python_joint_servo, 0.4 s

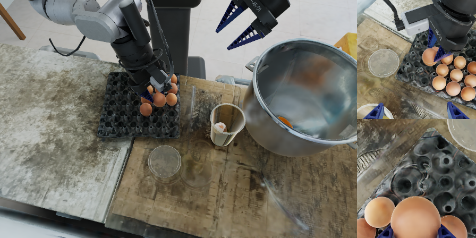R joints -64 -41 43 -101 -66 87 -68, 415 -47 147, 20 32 -93, 66 -74 -11, 38. L joints -49 83 -14 -114 115 66 113, 391 130 372, 29 -71 -64, -93 -37 0, 59. Camera 820 17 783, -46 0 -89, 0 100 0
right.servo_j([-1.110, -0.709, 0.750, -1.759, -1.158, 1.511, -1.187])
right.gripper.move(0.038)
left.servo_j([-0.847, 1.443, -0.239, -1.990, 2.002, 1.151, 1.976])
left.gripper.move(0.059)

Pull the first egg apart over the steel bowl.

right.servo_j([-1.117, -0.729, 0.574, -1.612, -1.382, 1.500, -1.223])
right.gripper.move(0.031)
left.gripper.move(0.060)
